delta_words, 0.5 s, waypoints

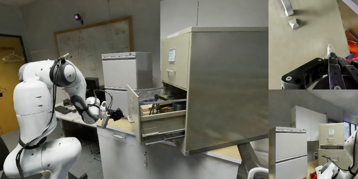R -72 451 956, 90 32 29, -40 87 29, 1. Camera 633, -1 24 97, 100 5 0

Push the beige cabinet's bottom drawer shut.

R right 112 away 21 cw 2 tipright 1 close 1
